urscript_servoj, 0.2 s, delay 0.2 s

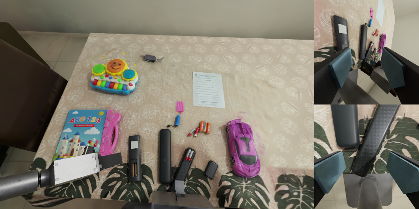R joints 146 -115 -6 62 43 -85 -85, 345 3 45, 27 -1 -96, -6 -100 0, 67. L joints -105 -107 89 -117 -32 104 -30, 427 197 164, 32 -73 -60, 8 -61 79, 47. Camera 374 65 608, 48 1 -88, 2 -100 0
servoj([2.5527, -2.0108, -0.1109, 1.0770, 0.7584, -1.4812, -1.4760]) # right
rq_move(46) # right
servoj([-1.8339, -1.8671, 1.5611, -2.0338, -0.5522, 1.8232, -0.5215]) # left
rq_move(108) # left

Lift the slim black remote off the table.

servoj([2.5393, -2.0122, -0.1234, 1.0591, 0.7573, -1.4646, -1.4775]) # right
rq_move(44) # right
servoj([-1.7381, -1.8779, 1.6011, -2.0116, -0.6221, 1.6325, -0.5226]) # left
rq_move(112) # left
